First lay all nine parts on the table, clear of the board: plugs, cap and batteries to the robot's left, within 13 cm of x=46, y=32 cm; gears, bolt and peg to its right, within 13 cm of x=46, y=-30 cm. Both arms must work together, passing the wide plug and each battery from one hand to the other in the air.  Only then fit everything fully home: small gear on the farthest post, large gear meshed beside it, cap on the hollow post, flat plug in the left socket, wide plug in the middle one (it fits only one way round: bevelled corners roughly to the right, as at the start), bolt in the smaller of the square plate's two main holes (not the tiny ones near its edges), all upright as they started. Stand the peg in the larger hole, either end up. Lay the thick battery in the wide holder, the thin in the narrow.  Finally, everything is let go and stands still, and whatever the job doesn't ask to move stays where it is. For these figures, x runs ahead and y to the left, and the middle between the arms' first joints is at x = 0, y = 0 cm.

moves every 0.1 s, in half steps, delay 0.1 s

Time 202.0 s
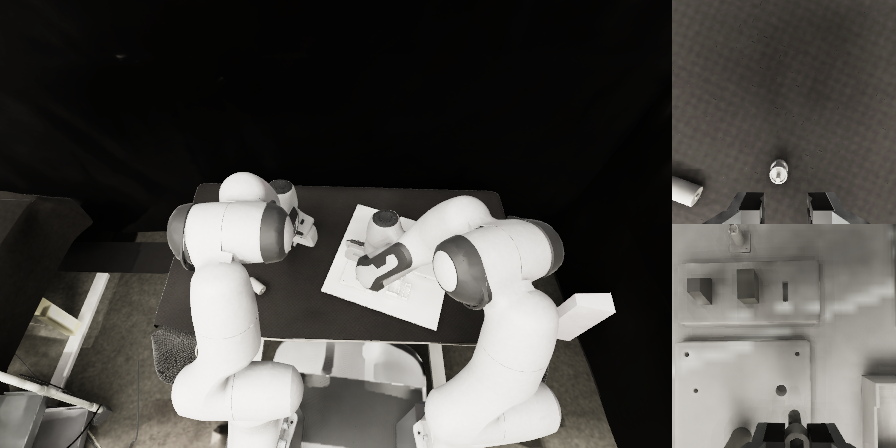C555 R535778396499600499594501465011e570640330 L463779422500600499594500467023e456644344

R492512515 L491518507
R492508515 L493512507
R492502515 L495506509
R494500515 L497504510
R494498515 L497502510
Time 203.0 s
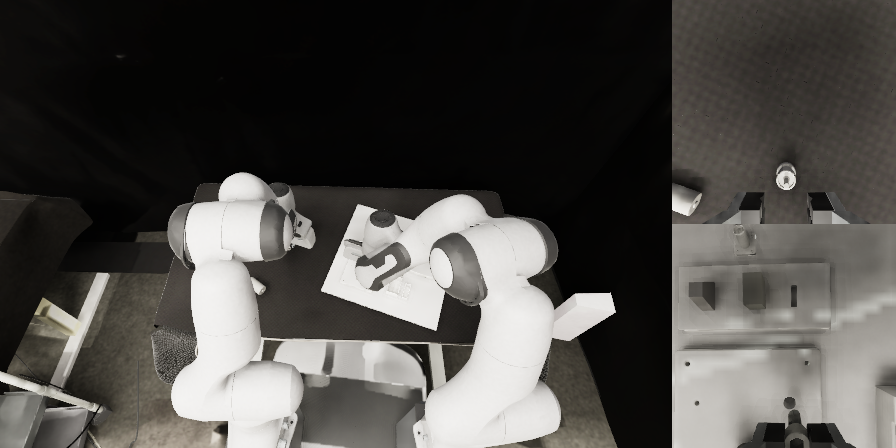C555 R534780398499600500594501465011e570642332 L461781422501600500594499466023e455645345

L503500504
hold
hold
hold
hold
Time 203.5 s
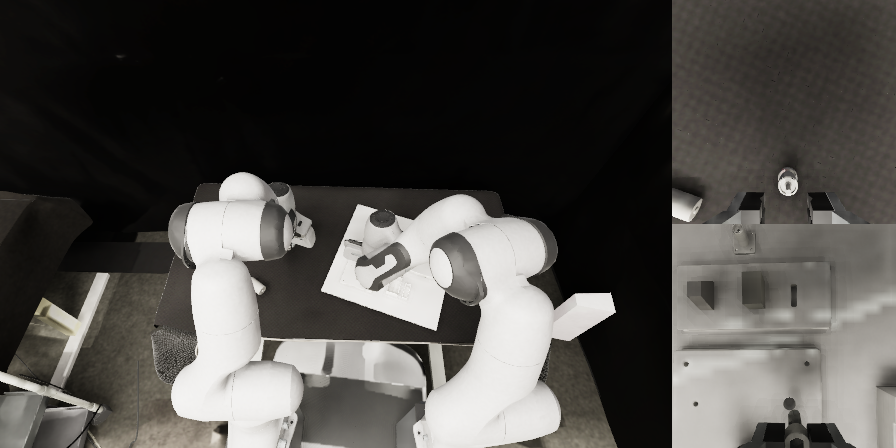C555 R534780398499600500594501465011e570642332 L462781423501600500594499466023e455645345

hold
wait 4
R500500500 L500512498500500502514
L500524500500500502514
L500532500500500502510
L500534502
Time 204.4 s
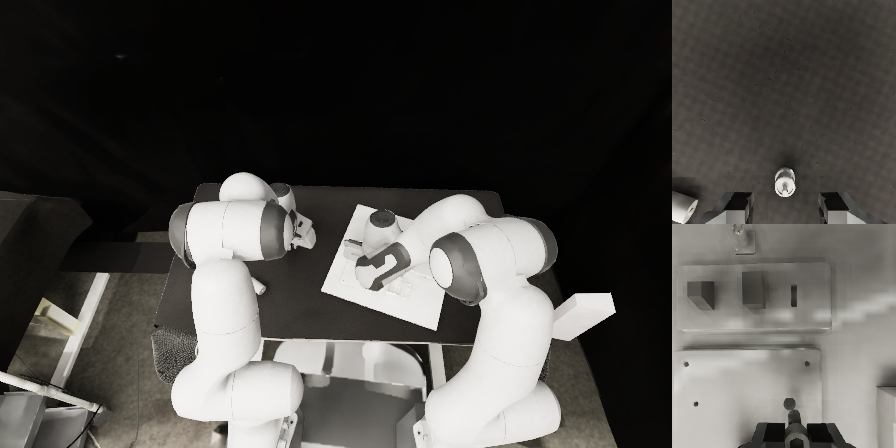C555 R534780398499600500594501465011e570642332 L462783422501600499594499466036e455646346

R500502500 L499530506
R500504502 L499524508
R500506502 L499518508
R499508504 L499512508
R497508504 L499508506
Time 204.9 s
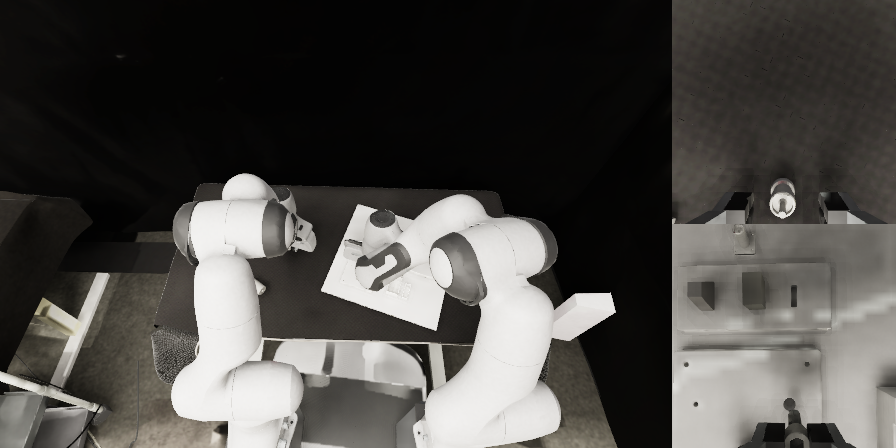C555 R534780398500600500594501465011e570642332 L462787422501600498594498466036e455649349

R497512504500500498490 L499506506
R496514503 L497504506
R496516503 L497502506
R496518503 L497502506
R495516505 L497502506
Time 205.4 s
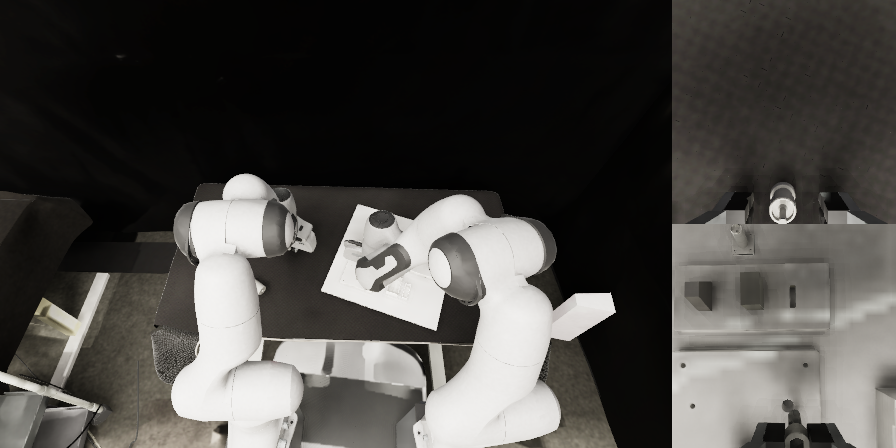C555 R534780397501600501594500465011e569642332 L462788423501600499594498466036e455649349

R497514506 L497502504
R497510506
R495510505
R495508505
R495508505
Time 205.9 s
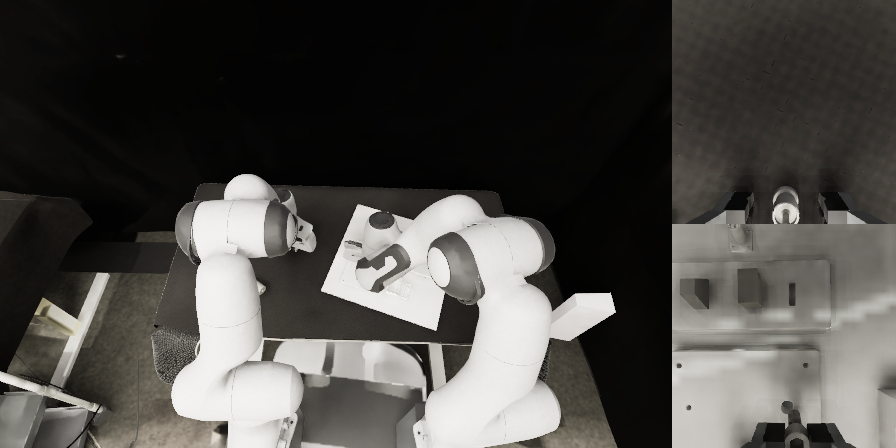C555 R534781398500600501594500465011e569642333 L462788423501600500594499466036e456649350

R497508506
R497506504
R500506502
R500506500
R500506498
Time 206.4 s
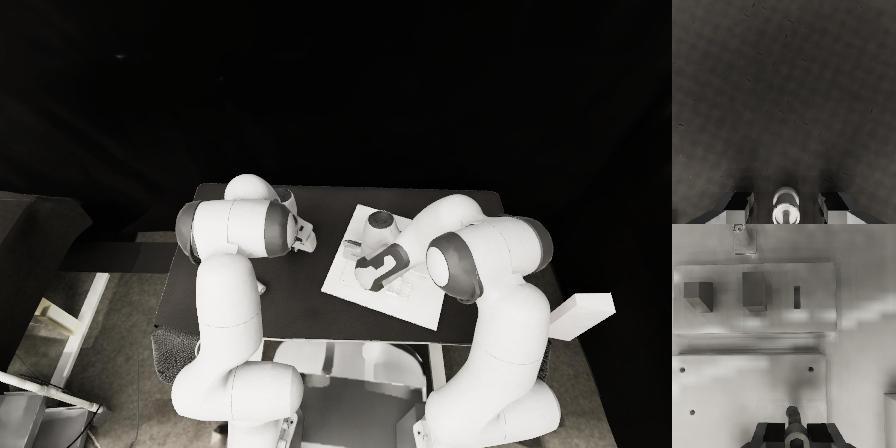C555 R534781398500600501594500465011e569643333 L462788423500600500594500466036e456649350

R500506498
R500506500 L500500500500500498464
R500506500 L500500500500500498464
R500506502 L500500500500500498478
R498506502 L500500500500500498488
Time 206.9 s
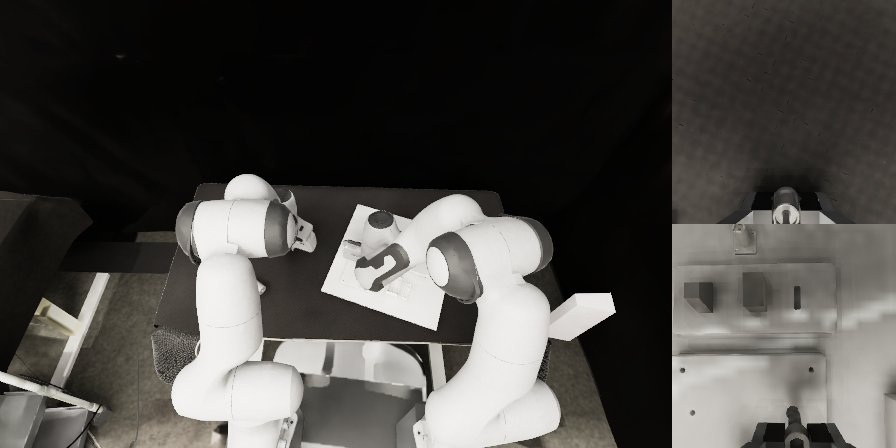C555 R534781398500600501594500465011e569643334 L462788423500600500594500466012e456649350

R498506502 L500500500500500500488
R497506504 L500500500500500500488
R497506504
R497506504
R497506504
R498506502
hold
R498494502
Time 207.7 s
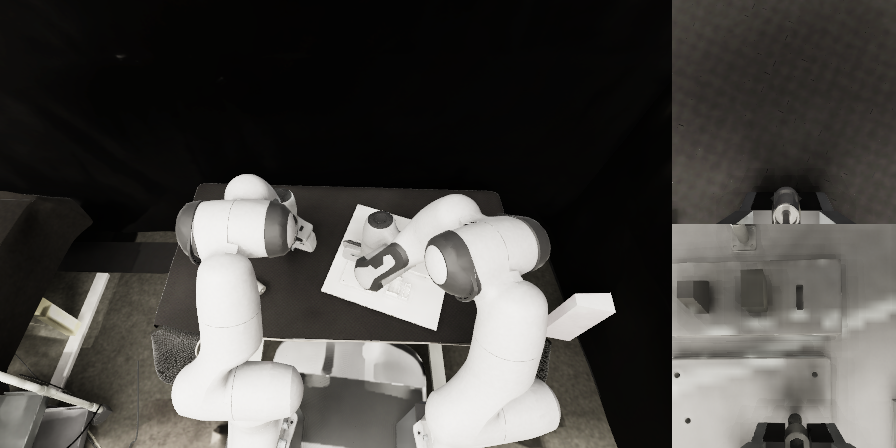C555 R533784399500600500594500465011e569644335 L462788423500600500594500466012e456649350

R498488502
R498488502
R498488502
R498488502
R498488502502500500521
R498488502502500500521
R498488502502500500520
R503492496
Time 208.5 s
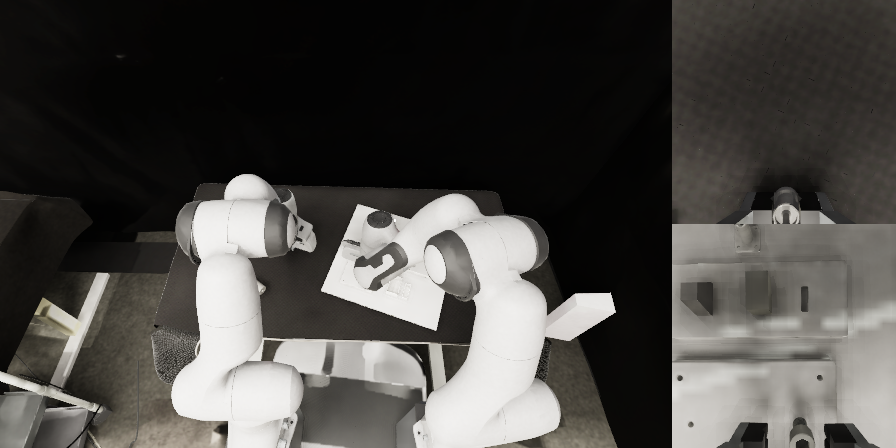C555 R532783400500600501594500465032e568644335 L462788423500600500594500466012e456649350

R507494491
R510496489
R510496489
R510496489
R509496491
R509474493 L500478498
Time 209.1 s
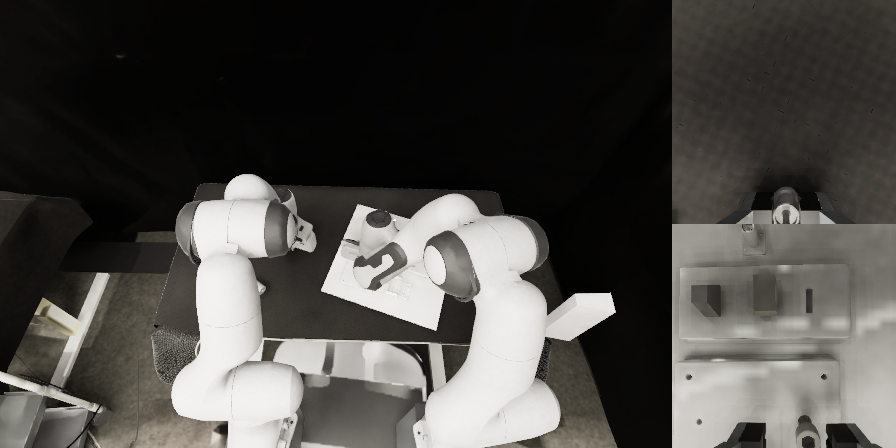C555 R532782399500600501594500465032e569643334 L462788423500600500594500466012e456649349

R509454495 L500456498
R529444498 L526442501
R547440498 L550428501
R557448498496498503500 L567428497
R573464498496498503500 L581436497
